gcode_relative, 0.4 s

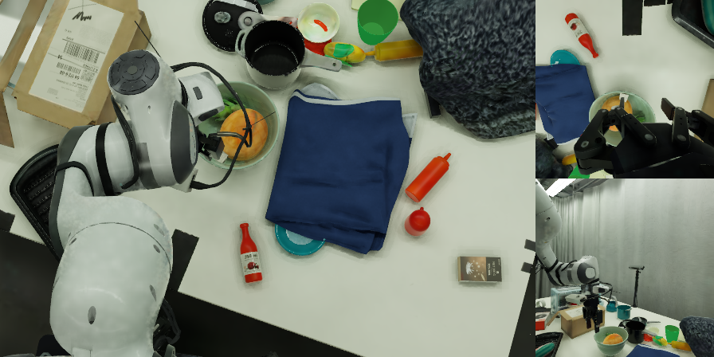R 518 122 123, 1 -12 -99, 2 99 -12, 69. Camera 265 -114 1322, 20 8 -98, 35 -94 0

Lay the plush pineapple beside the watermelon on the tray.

G91 G1 X31.3 Y-24.3 Z1.7 A-1.2 B-0.2 C-3.7 S68.3
